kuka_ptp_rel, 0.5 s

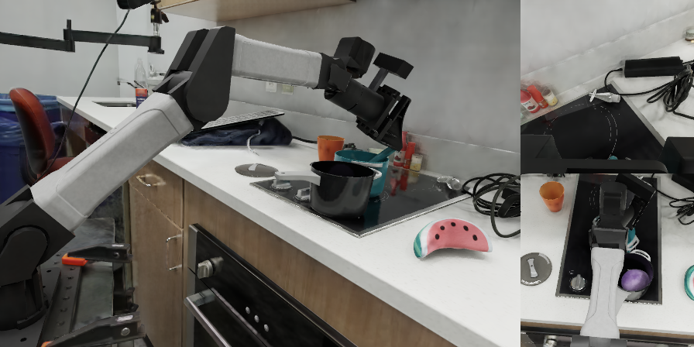R joints 17 143 139 -20 19 20, 666 155 110, 92 -7 -38, -15 -97 -20, 36. Camera 135 -426 234, 35 89 -28, 93 -35 7

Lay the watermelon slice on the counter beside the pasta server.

PTP_REL {A1 0.03, A2 -0.17, A3 -0.42, A4 0.19, A5 0.05, A6 0.02}
GRIP(35.3)
